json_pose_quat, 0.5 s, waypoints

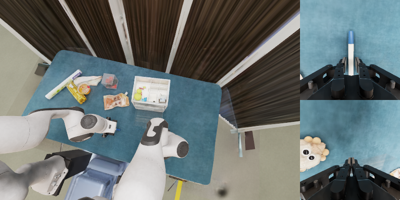R 382 -335 62, 17 35 -92, -12 93 34, 1. L 328 -11 27, -1 0 -100, -99 -11 1, 23. Camera 330 -305 956, 28 8 -96, 26 -97 0
{"right": {"position": [0.382, -0.335, 0.062], "rotation": [0.094, -0.045, 0.979, 0.177], "gripper": 0.001}, "left": {"position": [0.328, -0.011, 0.027], "rotation": [0.002, 0.745, -0.668, -0.003], "gripper": 0.023}}

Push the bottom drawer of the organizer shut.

{"right": {"position": [0.471, -0.321, 0.052], "rotation": [0.191, -0.026, 0.964, 0.181], "gripper": 0.000}, "left": {"rotation": [0.001, 0.745, -0.667, -0.002], "gripper": 0.040}}
